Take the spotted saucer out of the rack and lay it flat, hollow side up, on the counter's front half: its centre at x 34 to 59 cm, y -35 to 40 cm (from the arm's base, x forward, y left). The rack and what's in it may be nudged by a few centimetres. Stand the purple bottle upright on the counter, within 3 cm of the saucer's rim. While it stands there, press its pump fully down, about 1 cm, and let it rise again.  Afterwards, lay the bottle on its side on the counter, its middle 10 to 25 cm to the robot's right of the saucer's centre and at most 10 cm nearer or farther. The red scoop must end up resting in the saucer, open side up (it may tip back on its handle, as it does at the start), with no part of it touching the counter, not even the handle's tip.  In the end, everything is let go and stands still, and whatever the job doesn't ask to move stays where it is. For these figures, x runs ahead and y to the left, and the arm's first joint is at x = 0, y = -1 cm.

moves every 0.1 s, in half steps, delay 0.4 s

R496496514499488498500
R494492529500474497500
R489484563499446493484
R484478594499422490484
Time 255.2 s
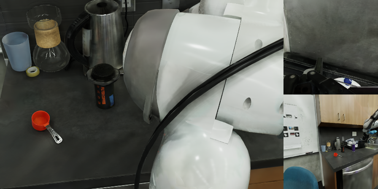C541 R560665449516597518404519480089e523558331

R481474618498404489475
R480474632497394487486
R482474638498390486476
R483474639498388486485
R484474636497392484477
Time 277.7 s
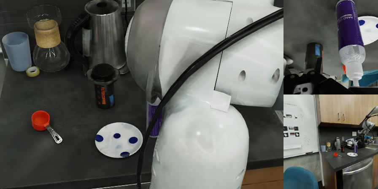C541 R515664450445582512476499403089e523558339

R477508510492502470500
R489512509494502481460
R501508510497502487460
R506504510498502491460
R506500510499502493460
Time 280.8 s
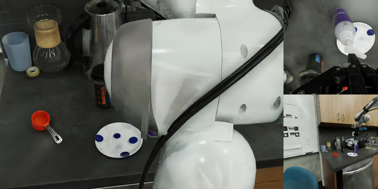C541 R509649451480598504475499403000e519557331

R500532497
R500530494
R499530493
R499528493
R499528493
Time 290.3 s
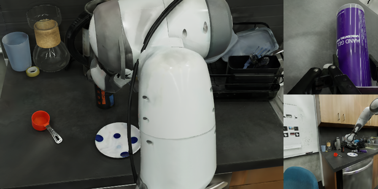C541 R529701445555574462443500418046e508574379

R500498500500500500534
R500498500500500500534
R500498500500500500534
R500500497500500500526
R497486497500500500516
R494470500500500500507
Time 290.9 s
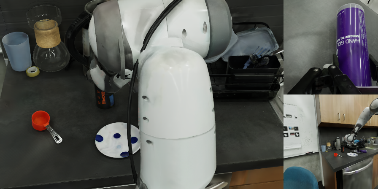C541 R529702445555574462443500418050e508574380

R487432503
R481398506
R453388507504500507500
R425392505506502516500
R378426500514504528500
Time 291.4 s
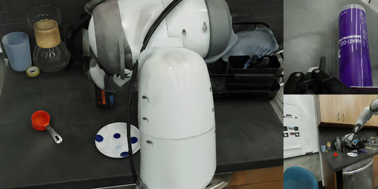C541 R529700446556574463443501418080e508574379

R344456498519506537500
R323480498523508541500
R314494500528510542500
R311500500530512543500
R314502497531512545500
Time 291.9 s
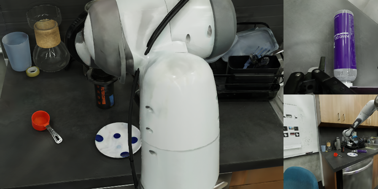C541 R517683450551580467442504419080e507569371

R318502495531512545500
R319500493532512543500
R321498492532512543500
R321498492530512543500
R330504491526512539500
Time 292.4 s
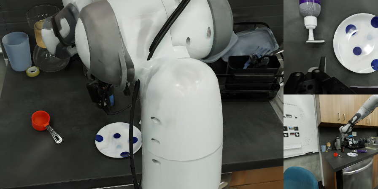C541 R481681454527595482438503422080e505566365

R340510493522510534500
R360524495514508522500
R374536498508506515500
R401540502501506510500
R424536510500504506500
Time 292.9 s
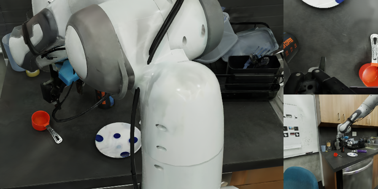C541 R446681456501600502433503426080e502565362

R455524515
R476514515
R489508512
R494504508
R494504505
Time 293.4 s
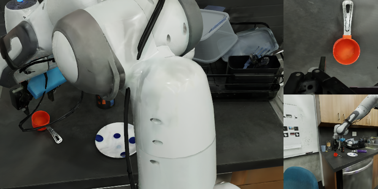C541 R426685454494600507431501428080e497568365

R495504504
R497504503
hold
hold
hold
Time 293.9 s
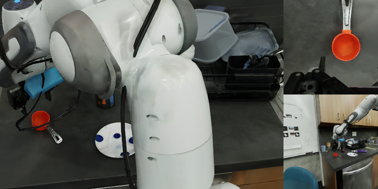C541 R424686456493599507430501429080e495569367

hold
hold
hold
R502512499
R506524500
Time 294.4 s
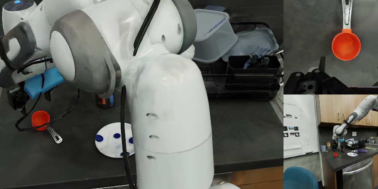C541 R424687456493599507430500429080e495570368

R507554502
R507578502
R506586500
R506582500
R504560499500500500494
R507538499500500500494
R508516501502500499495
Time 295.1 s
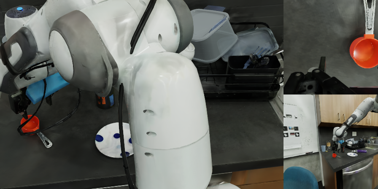C541 R424693457493599507430500428080e494572371

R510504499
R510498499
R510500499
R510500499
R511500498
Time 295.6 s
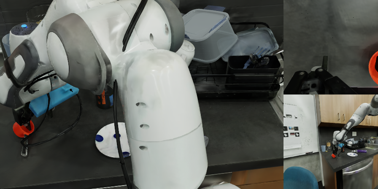C541 R423703457492599507430499428074e492576376

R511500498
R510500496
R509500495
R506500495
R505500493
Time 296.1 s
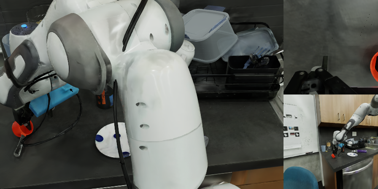C541 R423703457492599507430500428074e492576376

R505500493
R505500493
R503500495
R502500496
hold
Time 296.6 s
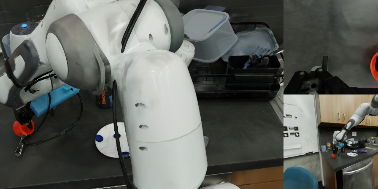C541 R424703458493599508430500428074e492576375

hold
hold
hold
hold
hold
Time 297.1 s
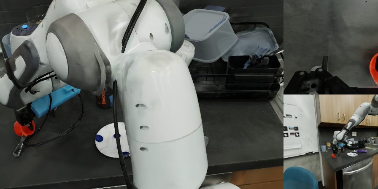C541 R425703457493599507430501428074e492575374

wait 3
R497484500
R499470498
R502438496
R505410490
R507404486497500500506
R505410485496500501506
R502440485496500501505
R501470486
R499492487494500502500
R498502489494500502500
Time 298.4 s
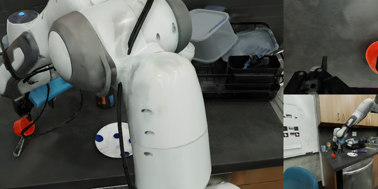C541 R425692457494599510430502428078e494572370

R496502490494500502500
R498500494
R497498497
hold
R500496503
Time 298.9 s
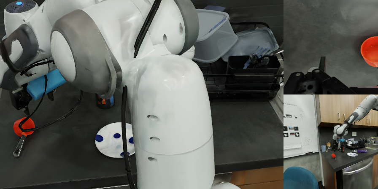C541 R426687456494599509430502429080e496569367

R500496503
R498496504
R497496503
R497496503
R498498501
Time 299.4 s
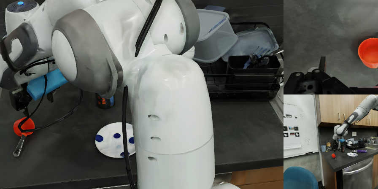C541 R426687455493599508430500429080e496569367

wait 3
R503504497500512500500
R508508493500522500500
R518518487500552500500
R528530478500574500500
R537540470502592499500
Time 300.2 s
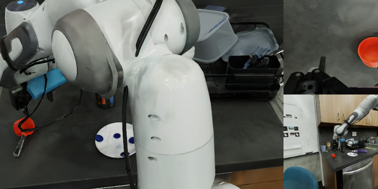C541 R425687455493599508430500429080e496569367

R542542466503600497500
R530542474506578498500
R518538481509552498500
R499528493509528498500
R485522498507516499500
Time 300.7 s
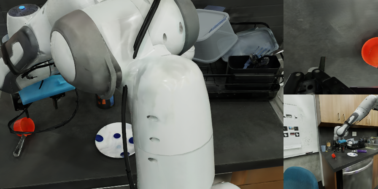C541 R428690453495600506409498459080e496569366

R470516502507508499500
R461514507507506499500
R455514513507504499500
R452514515507504499500
R451516516506504498500
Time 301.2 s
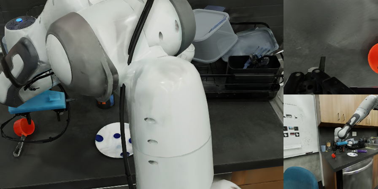C541 R429695449498600507401499485080e494569365

R451516516506502498500
R447504512505502496500
R447492506505504496500
R445472500505504496500
R446458496505504496500
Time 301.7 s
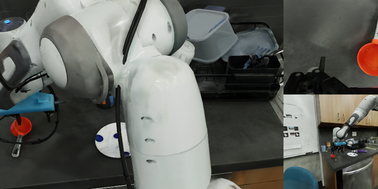C541 R422695449497600508401499485080e492570366

R455460497503504495500
R468468496503504495500
R484482500503504495500
R494494502505504496500
R501502504505504496500
